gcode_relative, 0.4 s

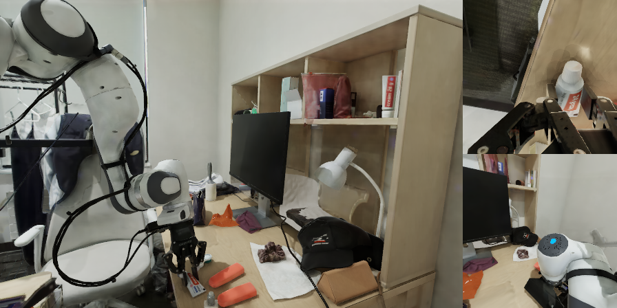R 468 75 18, 4 -34 -94, 99 11 0, 31. Camera 234 -486 461, 54 83 -13, 84 -55 2

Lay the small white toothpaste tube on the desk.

G91 G1 X-0.2 Y-0.2 Z-0.3 A0.0 B0.0 C0.0 S0.1
